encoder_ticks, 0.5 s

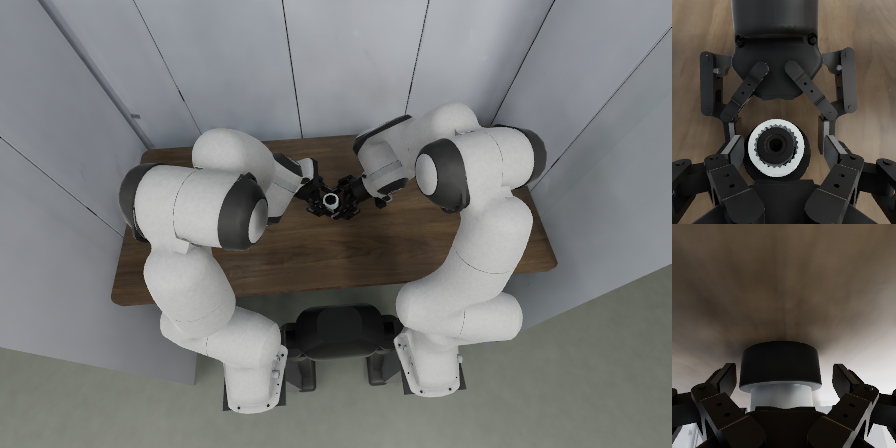R joints -12 18 26 -139 75 137 -8, 437 -12 21, -3 76 -65, -100 -1 3, 85. L joints -22 8 2 -142 -72 140 87, 433 1 56, 0 -65 -76, -100 0 0, 72. Camera -174 10 1039, 47 -2 -88, -8 -100 -2
1911,2257,2339,466,2899,3609,1952,85,1801,2140,2074,436,1225,3641,3042,72

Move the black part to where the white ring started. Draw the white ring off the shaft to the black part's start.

1910,2265,2345,467,2924,3623,1918,85,1799,2161,2073,455,1224,3641,3044,72
